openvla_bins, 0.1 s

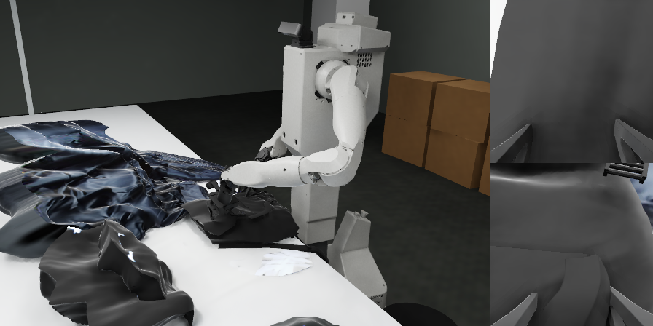R -9 151 2085, -52 85 -8, -57 -28 77, 53. L -105 210 1838, -25 75 61, 77 -22 60, 71. Camera 927, 0 -94 -34

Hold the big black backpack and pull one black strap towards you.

129 128 129 128 128 128 133 128 128 128 128 128 128 204
